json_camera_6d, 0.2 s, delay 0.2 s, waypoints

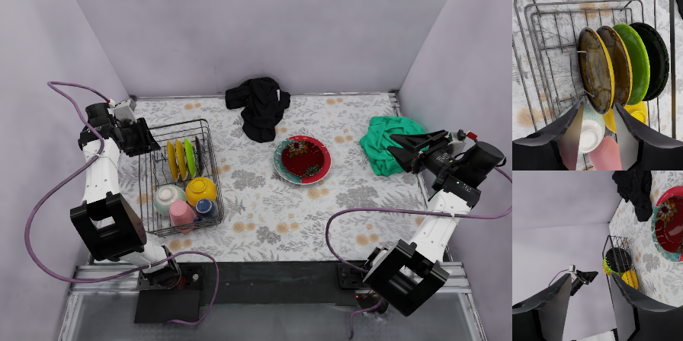R 369 -75 790, -45 -66 60, 16 61 78, 42. L -328 -74 941, 24 -18 95, 93 -24 -28, 33. Camera 960, -3 -51 -86
{"right": {"position": [0.369, -0.075, 0.790], "rotation": [0.881, -0.443, 0.168, 0.156, 0.607, 0.779], "gripper": 0.042}, "left": {"position": [-0.328, -0.074, 0.941], "rotation": [-0.274, -0.956, -0.106, 0.930, -0.236, -0.281], "gripper": 0.033}}

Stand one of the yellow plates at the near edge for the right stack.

{"right": {"position": [0.369, -0.075, 0.789], "rotation": [0.881, -0.441, 0.172, 0.153, 0.609, 0.778], "gripper": 0.042}, "left": {"position": [-0.307, -0.064, 0.951], "rotation": [-0.319, -0.947, -0.027, 0.873, -0.282, -0.397], "gripper": 0.032}}
